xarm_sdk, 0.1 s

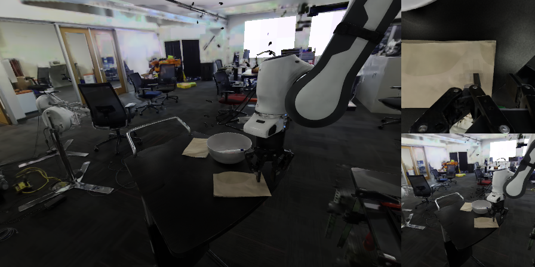R 458 -47 27, 0 0 -100, -91 -41 0, 40. Camera 417 452 401, 41 -81 -42, -90 -44 -5
arm.set_servo_cartesian([458.0, -46.7, 26.7, 180.0, 0.3, -66.1])
arm.set_gripper_position(389)

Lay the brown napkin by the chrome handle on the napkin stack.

arm.set_servo_cartesian([460.5, -45.9, 26.7, 179.9, 0.3, -66.6])
arm.set_gripper_position(388)
